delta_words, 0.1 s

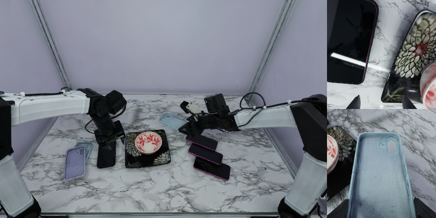R 107 549 548, -66 61 44, 56 1 83, 75. L -184 562 447, 14 99 8, 88 -16 45, 50. Camera 652, 1 64 77, 100 -2 0

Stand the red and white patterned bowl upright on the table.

R right 0 tipaway 0 close 20 L right 61 up 27 near 8 tipaway 6 ccw 15 tipright 10 open 1
